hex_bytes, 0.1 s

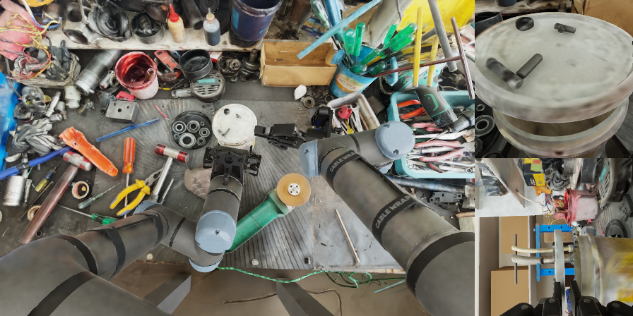R 53 667 249, -97 -1 24, -2 100 -2, 13. L -6 746 236, 13 60 79, 99 0 -16, 84. Camera 793, 0 97 26, 100 0 0

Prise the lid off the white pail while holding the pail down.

800800800800800800FF980080080080080080034E
